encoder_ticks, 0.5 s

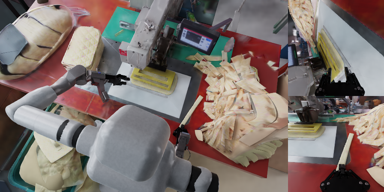R joints -55 33 -24 -126 5 -8 -36, 259 -179 11, 94 6 -34, 6 -100 0, 0. L joints -3 74 28 -100 35 -39 -8, 394 216 55, 39 -75 -53, -33 42 -84, 39. Camera -20 -46 1050, 34 12 -93, 34 -94 0
1424,2419,1772,619,2108,1953,1639,0,2015,2889,2371,905,2442,1599,1962,39

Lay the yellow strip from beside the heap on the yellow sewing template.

1357,2455,1775,622,2090,1897,1633,0,2015,2889,2371,905,2442,1599,1962,40
